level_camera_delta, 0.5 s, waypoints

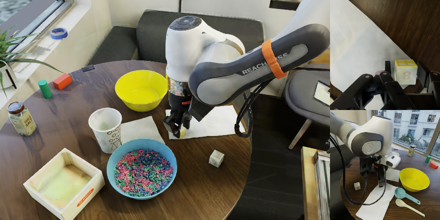R 50 623 542, 2 100 -1, -66 1 -75, 43. Camera 651, 0 71 71, 100 0 0

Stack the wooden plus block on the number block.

R492508503500501503501
